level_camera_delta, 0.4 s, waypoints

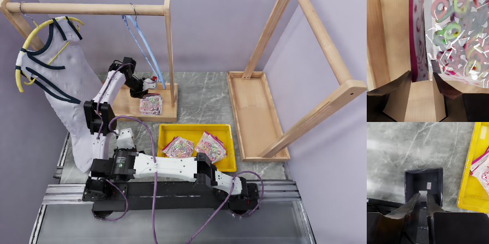R -202 761 240, -13 71 69, 98 -2 20, 10. L -224 861 640, 45 88 15, 1 17 -99, 32. Camera 936, 1 88 47, 100 -1 0

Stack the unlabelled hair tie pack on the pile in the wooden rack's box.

R500500500500500500490 L506499499500502496487
